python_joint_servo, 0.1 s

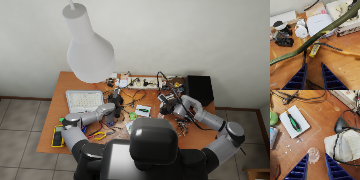R joints -51 -65 52 -118 -63 64 -72, 389 -146 136, 31 32 -89, 71 -70 0, 35. L joints -48 50 -75 -90 -4 46 7, 521 201 34, 79 -5 -62, -18 -97 -15, 30. Camera -20 29 1246, 44 3 -90, 6 -100 0
right.servo_j([-0.893, -1.137, 0.900, -2.053, -1.106, 1.117, -1.263])
right.gripper.move(0.035)
left.servo_j([-0.843, 0.875, -1.301, -1.565, -0.064, 0.807, 0.128])
left.gripper.move(0.030)

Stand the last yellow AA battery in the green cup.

right.gripper.move(0.036)
left.servo_j([-0.817, 0.862, -1.303, -1.531, -0.169, 0.774, 0.112])
